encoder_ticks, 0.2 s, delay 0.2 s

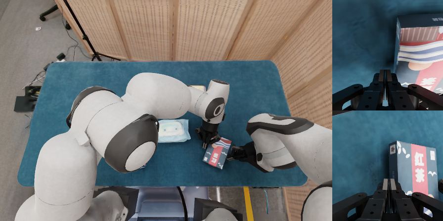R joints 4 6 -21 -158 39 136 98, 290 -277 47, -18 48 -86, 30 86 42, 1. L joints -20 43 -24 -103 -9 114 -57, 336 -159 28, -61 0 -79, -32 -91 25, 1. Camera 156 -5 867, 37 7 -93, 14 -99 -2
2090,2116,1807,251,2489,3596,3158,1,1824,2543,1779,877,1946,3350,1404,1

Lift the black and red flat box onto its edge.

2109,2039,1814,237,2440,3560,3247,0,1831,2539,1778,869,1944,3353,1412,0
